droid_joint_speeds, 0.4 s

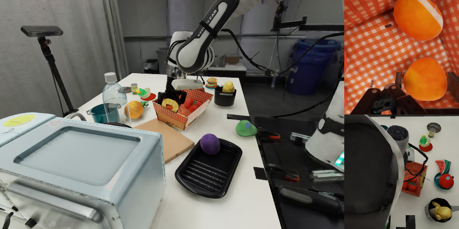R joints -26 27 14 -122 4 156 29, 602 -104 47, 16 10 -98, 69 70 18, 66. Camera 412 573 434, 22 -84 -50, -97 -24 -3

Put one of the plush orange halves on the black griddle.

[0.00, 0.00, 0.00, 0.00, 0.00, 0.00, 0.00, 0.25]
